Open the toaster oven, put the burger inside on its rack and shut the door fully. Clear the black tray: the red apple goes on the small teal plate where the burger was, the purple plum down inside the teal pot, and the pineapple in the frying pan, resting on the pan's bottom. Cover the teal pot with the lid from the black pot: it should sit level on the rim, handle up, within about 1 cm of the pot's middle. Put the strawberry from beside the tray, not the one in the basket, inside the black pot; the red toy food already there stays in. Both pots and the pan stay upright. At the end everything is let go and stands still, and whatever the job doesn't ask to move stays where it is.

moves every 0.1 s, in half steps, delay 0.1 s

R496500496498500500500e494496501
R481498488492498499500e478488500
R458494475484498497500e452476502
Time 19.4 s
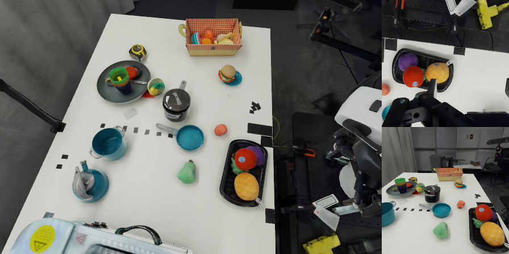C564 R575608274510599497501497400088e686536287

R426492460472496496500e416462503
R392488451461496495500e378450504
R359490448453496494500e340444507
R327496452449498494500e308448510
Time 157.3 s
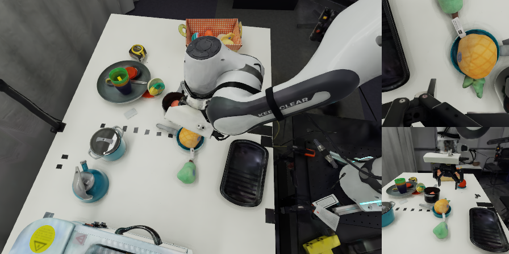C564 R507666332502600499411502545088e606540303

R496500502
hold
hold
hold
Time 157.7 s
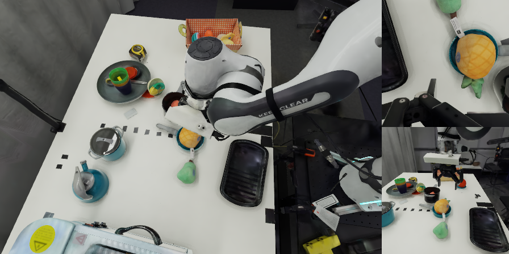C564 R507666333501600500411501545088e606540303

hold
hold
hold
hold
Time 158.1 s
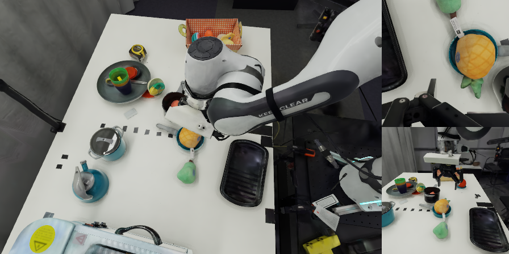C564 R507666333500600500411501545088e606540303

hold
hold
hold
hold
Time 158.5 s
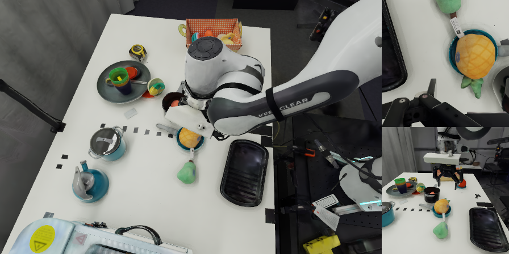C564 R507666333500600500411501545088e606540303

hold
hold
hold
hold
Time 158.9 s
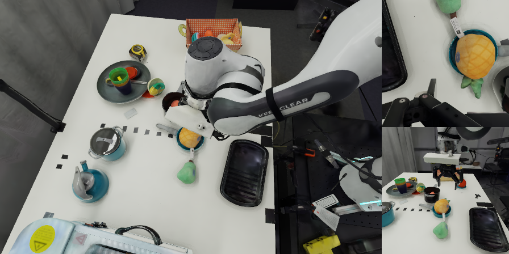C564 R507666333500600500411501545088e606540303

done
